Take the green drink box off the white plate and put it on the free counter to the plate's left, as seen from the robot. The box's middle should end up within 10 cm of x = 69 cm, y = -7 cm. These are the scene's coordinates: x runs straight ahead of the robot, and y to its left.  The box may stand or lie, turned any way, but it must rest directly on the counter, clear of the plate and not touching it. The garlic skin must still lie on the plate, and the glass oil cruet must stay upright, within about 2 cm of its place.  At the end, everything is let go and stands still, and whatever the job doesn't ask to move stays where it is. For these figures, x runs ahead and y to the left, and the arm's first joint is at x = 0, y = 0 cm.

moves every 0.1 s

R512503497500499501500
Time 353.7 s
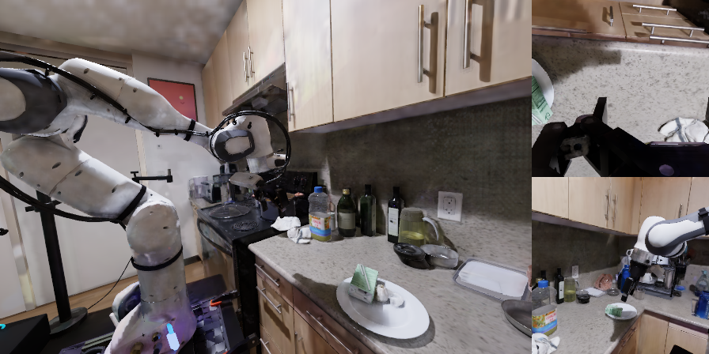C507 R504554411515597520437494577088e388468347

R524505494500498501500
R538508491500496502500
R550510489499495503500
R555512488499495503500
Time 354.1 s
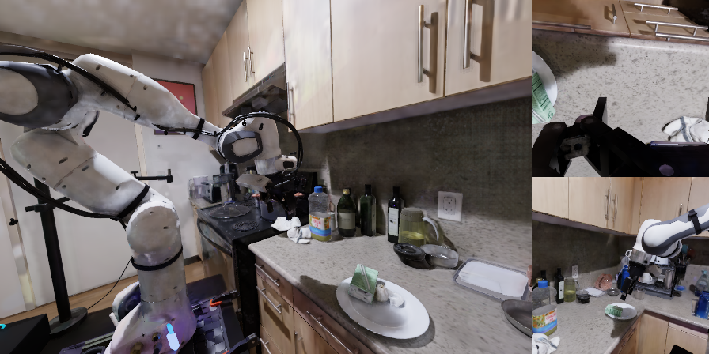C507 R511556408513597521435492576088e395465349

R558514489498495503500
R559516490498494503500
R557516492498494503500
R557516492499494503500
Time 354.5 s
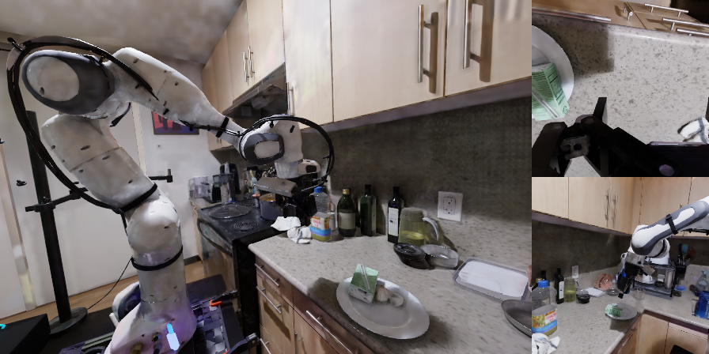C507 R523559404510598520433492574088e409459355

R557517493500495503500
R556516493500495503500
R556518493500495503500
R556519493500494503500
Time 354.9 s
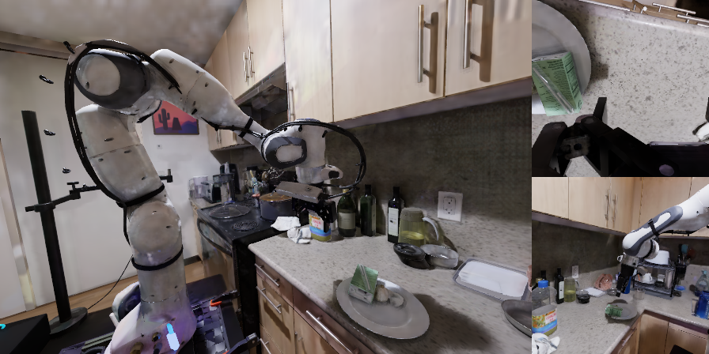C507 R538565401505598520430490570088e426457362

R555520493500494503500
R554522492500494503500
R553523492499494503500
R551522492499494504500
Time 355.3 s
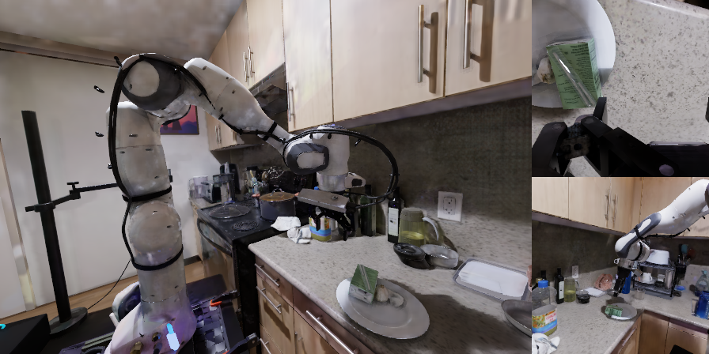C507 R551571398503598520427488567088e441458371

R550524493499494504500
R550526493500494504500
R548527492500495504500
R546530491500495504500
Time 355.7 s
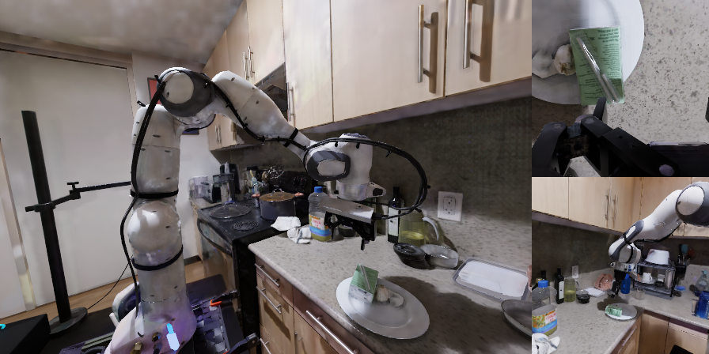C507 R563579395499598519424487564088e455463378

R542530492500495504500
R538528495500495504500
R528519498501496503500
R523516502501497502500
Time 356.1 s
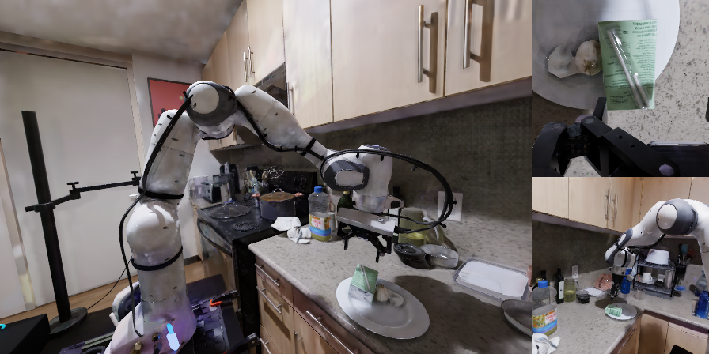C507 R571587393495598517423486562088e467469383

R518514503502498501500
R515512504502498501500
R513511504503498501500
R511509503503498500500
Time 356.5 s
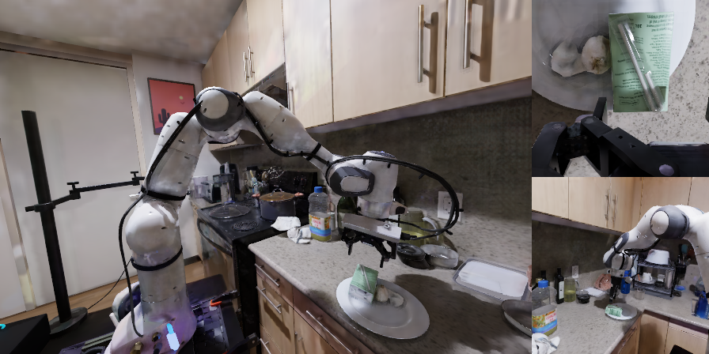C507 R574591393494598517422485561088e471472385

R510508503
R508508503
R508508504
R508508505
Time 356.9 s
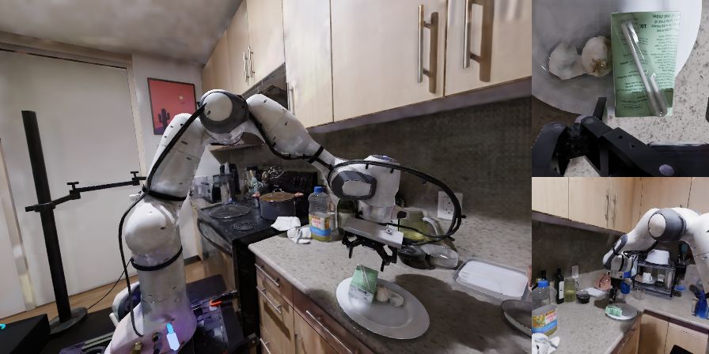C507 R574594393493598517422484561088e473474386

R509506504
R509503503
R510501503
R510500502
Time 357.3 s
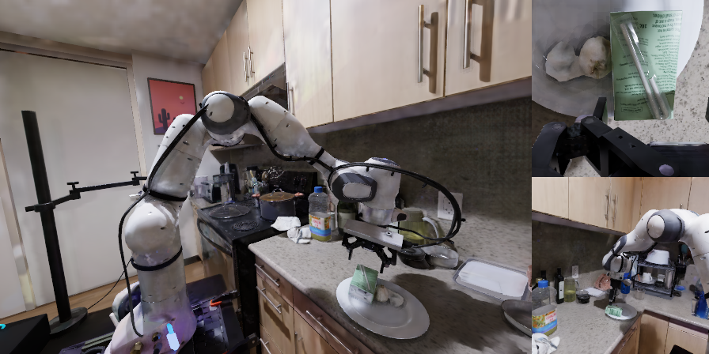C507 R574596394492598517422483560088e474475386

R509499503
R509499502
R508500502
R505500501
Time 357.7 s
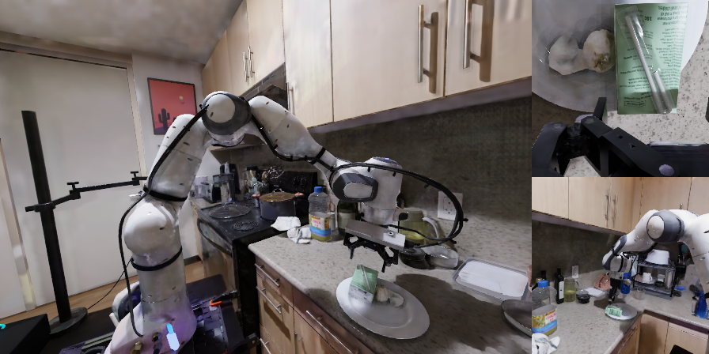C507 R576596394494598519422484560088e474475386

R503501501
hold
hold
hold
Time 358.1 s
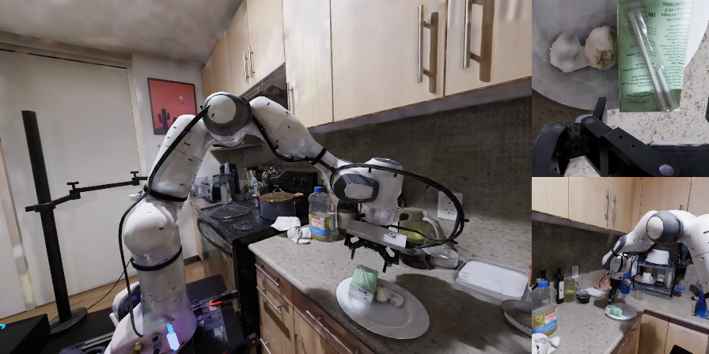C507 R577596394494598519421484560088e475476386

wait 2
R498506500
R498513500499499501500
R497521501
R496526502499498501500
R497526503
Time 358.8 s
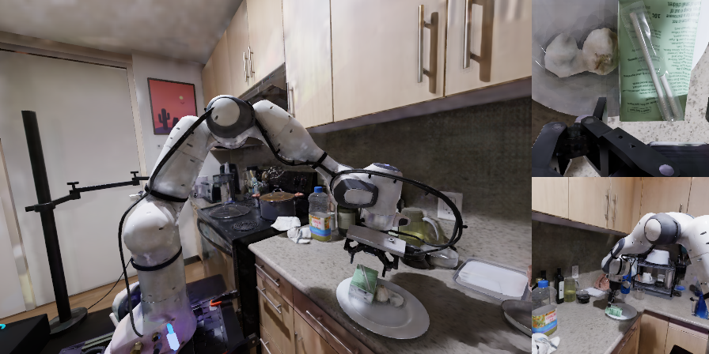C507 R576601395493598518421484559088e476477387

R497524503
R497518502
R498514501
R498508500
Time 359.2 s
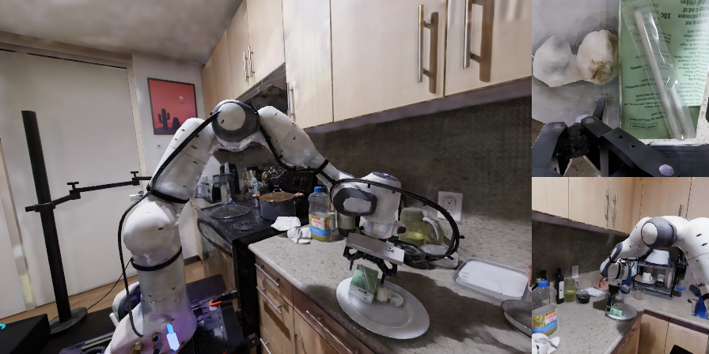C507 R576607396493598518421484558088e479480388

R498503500
hold
hold
hold
hold
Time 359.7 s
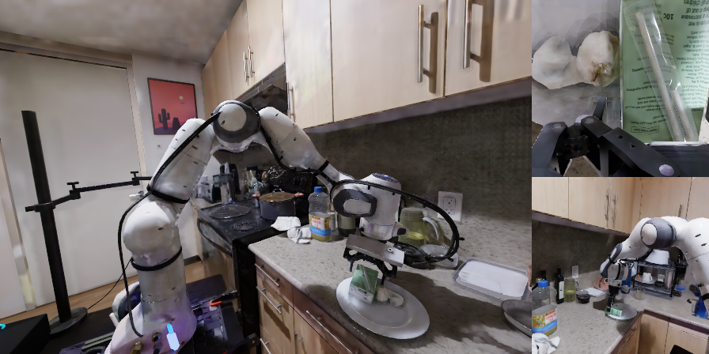C507 R576608396493598518421484558088e479480388

R498499500500500500460
R498499500500500500460
R498499500500500500460
R498499500500500500460
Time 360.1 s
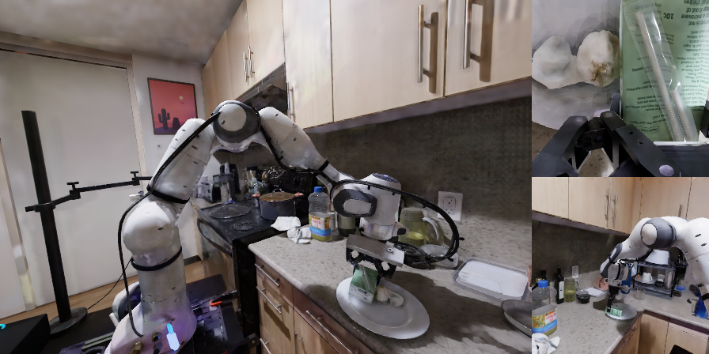C507 R576608396493598518421484558063e479480388

R498499500500500500460
R498500500500500500460
R497500500500500500460
R497500500500500500460
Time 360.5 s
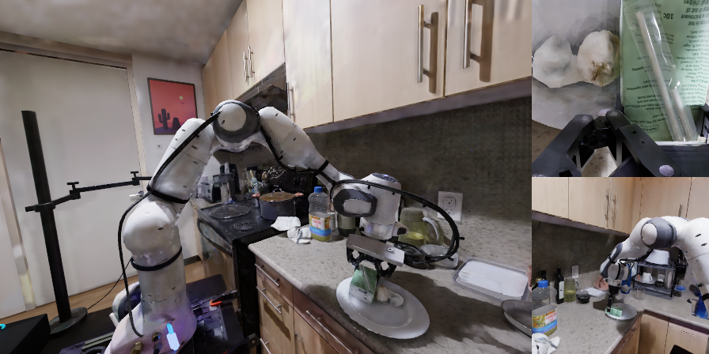C507 R576607396493598518421484558059e479480388

R497500500500500500460
R497500500
R497500500
R498500500
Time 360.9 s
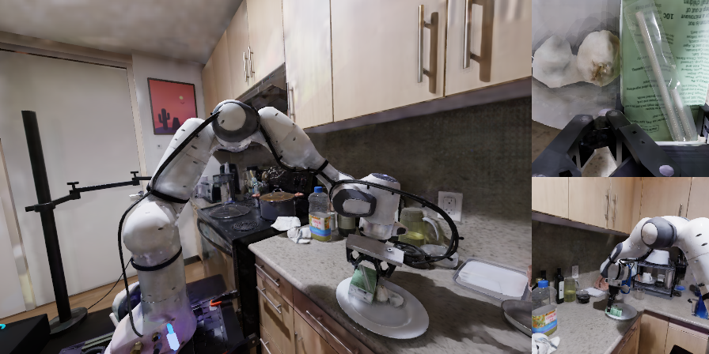C507 R576607396493598518420484558059e479480388

hold
R499493500
R499485500
R500471500
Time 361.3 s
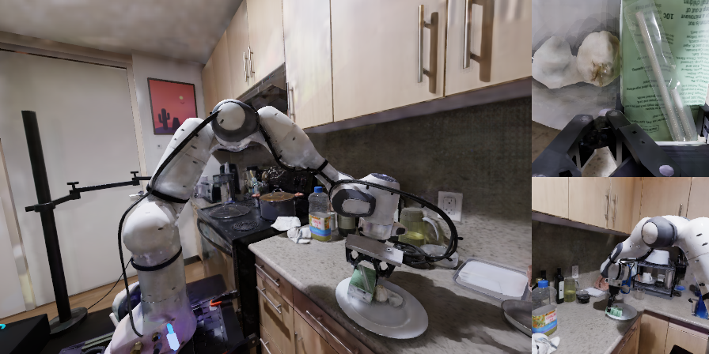C507 R575607396493598518421484559059e478479387

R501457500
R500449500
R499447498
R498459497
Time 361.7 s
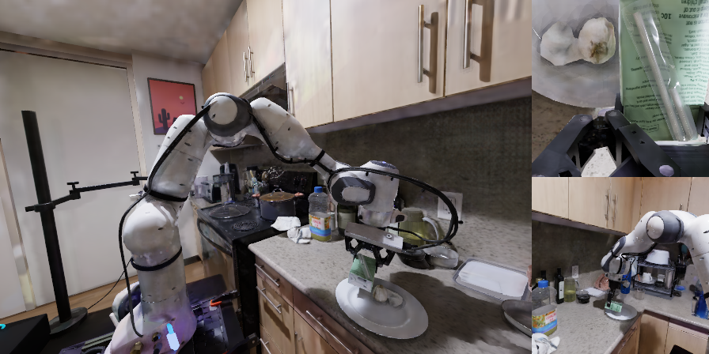C507 R576596397495598520420484557057e474475386

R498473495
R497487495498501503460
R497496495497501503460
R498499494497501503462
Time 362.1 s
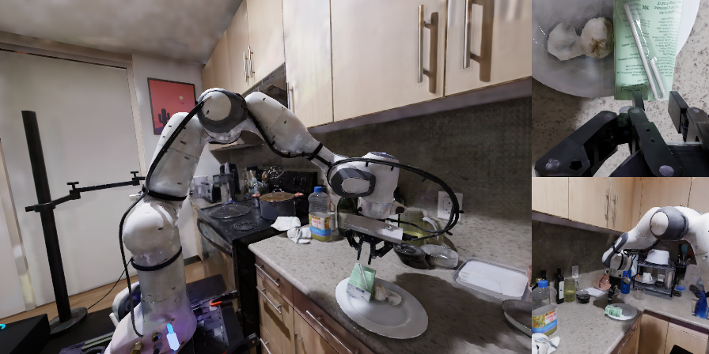C507 R575592397494598520420484557026e472473384

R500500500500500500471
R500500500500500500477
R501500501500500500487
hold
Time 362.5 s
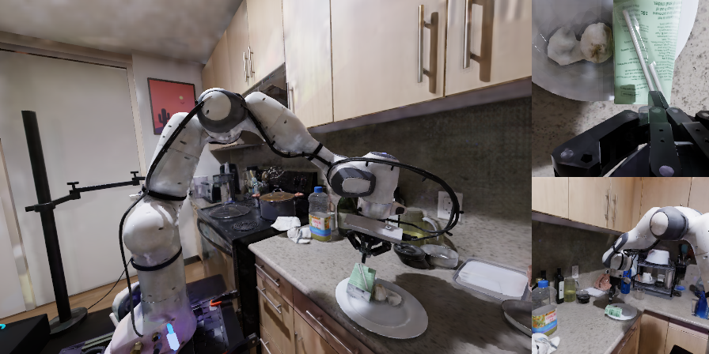C507 R575592396494598520420483558000e472473384

hold
hold
R501500501500500500540
R501500501500500500540
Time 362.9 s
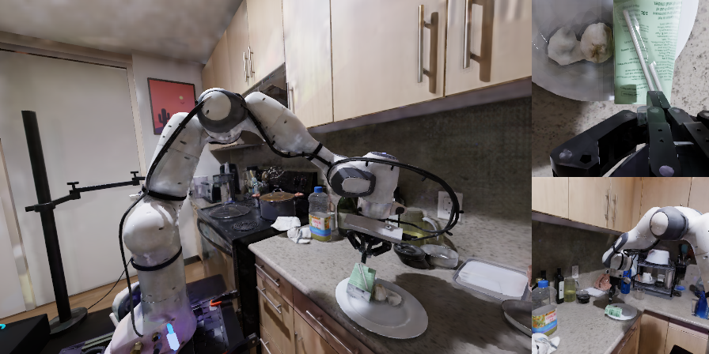C507 R575592396494598519420484558007e472473385

R501500501500500500540
R501501501501500500540
R501501501501500500540
R501501501501500500540
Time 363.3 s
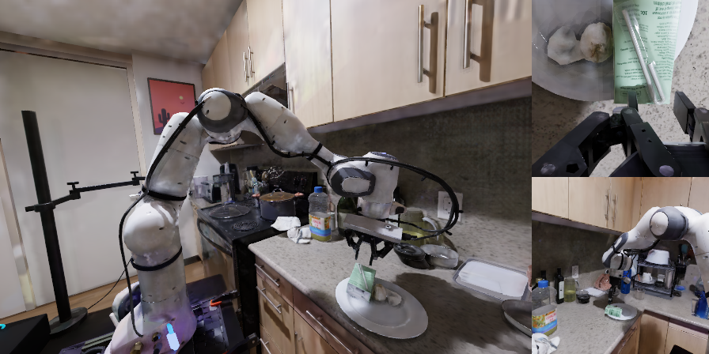C507 R575592396494598519420484558043e472473385

R501501501501500500540
R501501501501500500540
R501510500500500500531
R501520499499500500522
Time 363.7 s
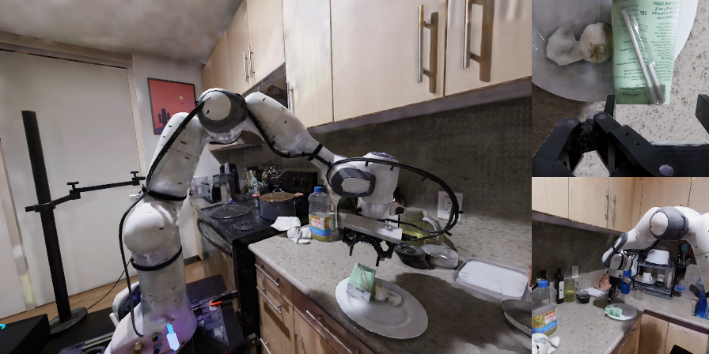C507 R574592396493598519420483558079e472474385

R501529499499500499513
R502536500499499499505
R503535502
R503532505500499497500
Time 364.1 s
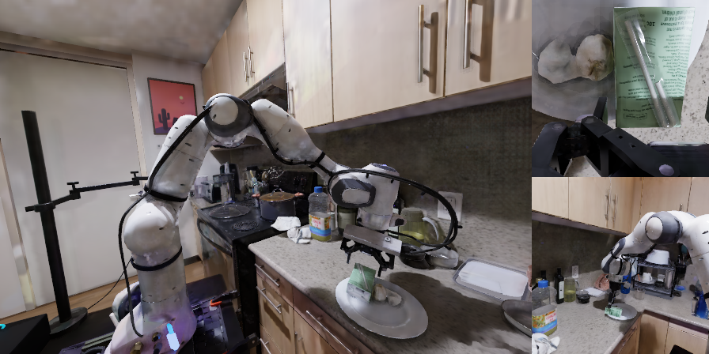C507 R573601396491598518421482558088e475477387

R504525506500499497500
R504519506500499497500
R504512504501499497500
R505506503501499497500
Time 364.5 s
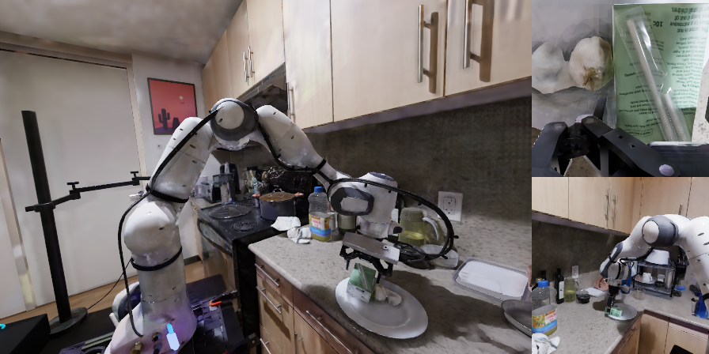C507 R573607397491598517421482559088e478479388

R505503502501499496500
R505501502501499496500
R505501502501499497500
R504501502501499497500
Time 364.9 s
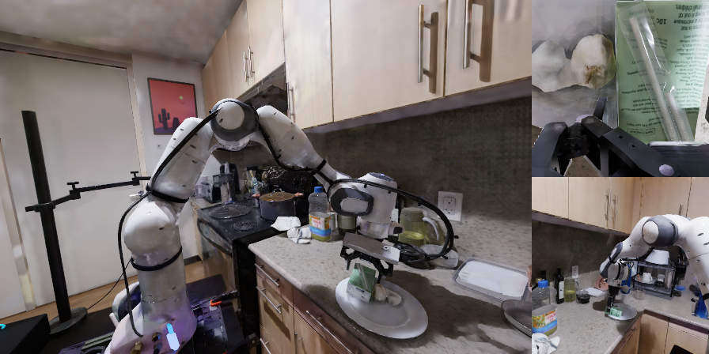C507 R574607397492598517421483558088e478479388

R503501502501499498460
R502501501501499498460
R500501500501499499460
R499500500500500500460
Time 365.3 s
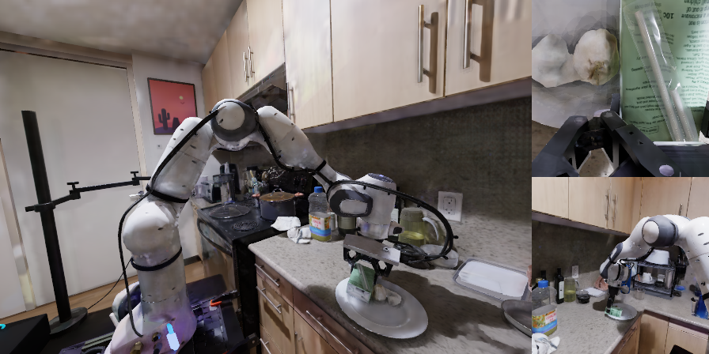C507 R574608397494598518420485557065e478479388

R499499500500500500460
R498500500500500500460
R498500500500500500460
R498500500500500500460
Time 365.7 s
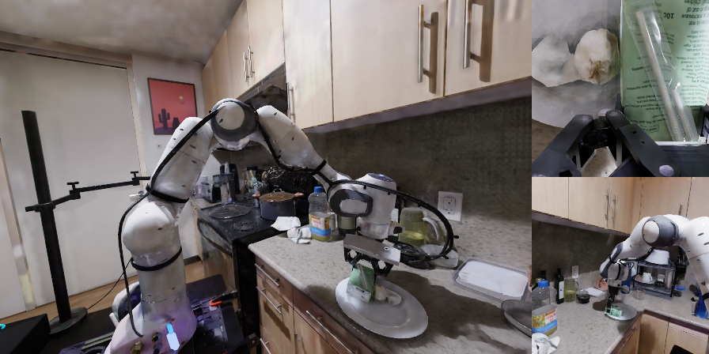C507 R575607397494598518420485557059e478479387

R498500500500500500460
hold
hold
hold
hold
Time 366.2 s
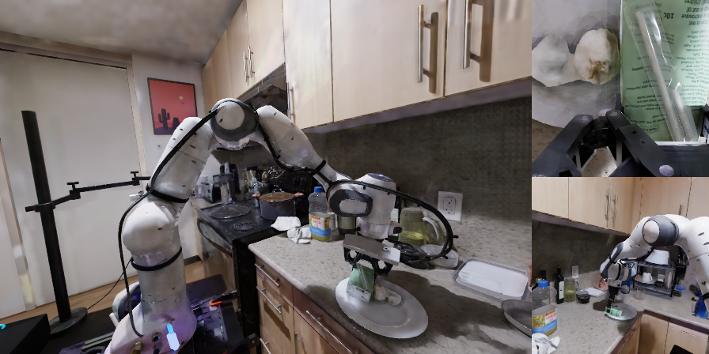C507 R575607397495598518420485558059e478479387

R498492500
R498485500
R499470500
R500456500
R500448500
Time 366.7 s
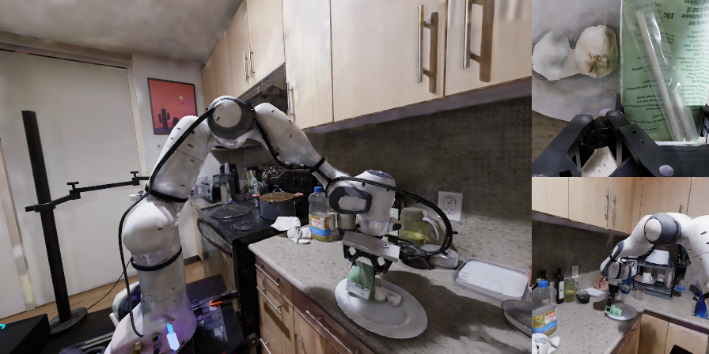C507 R575603398495598519419485557059e476477386

R499445499
R498458497
R498472495498501502490
R498484495497501503490
